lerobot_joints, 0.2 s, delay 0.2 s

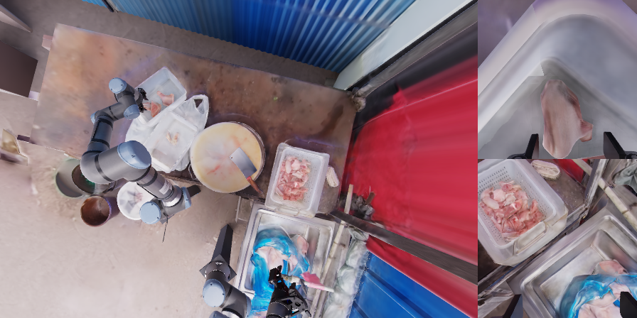R joints -73 -54 -112 -77 83 16, 376 -319 455, 46 1 -89, 0 -100 -1, 87. L joints -15 -122 -98 -50 90 -59, 295 829 49, 0 0 -100, 73 68 0, 62. Camera 507 152 1364, 2 3 -100, 78 -63 -1
{"right_j1.pos": -72.8, "right_j2.pos": -54.4, "right_j3.pos": -112.3, "right_j4.pos": -77.2, "right_j5.pos": 82.6, "right_j6.pos": 15.7, "right_grip.pos": 100, "left_j1.pos": -15.4, "left_j2.pos": -122.5, "left_j3.pos": -97.7, "left_j4.pos": -50.0, "left_j5.pos": 90.0, "left_j6.pos": -58.9, "left_grip.pos": 71}

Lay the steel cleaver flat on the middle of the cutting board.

{"right_j1.pos": -72.8, "right_j2.pos": -54.4, "right_j3.pos": -112.3, "right_j4.pos": -77.2, "right_j5.pos": 82.6, "right_j6.pos": 15.7, "right_grip.pos": 100, "left_j1.pos": -16.8, "left_j2.pos": -110.9, "left_j3.pos": -94.3, "left_j4.pos": -64.9, "left_j5.pos": 90.0, "left_j6.pos": -59.3, "left_grip.pos": 70}
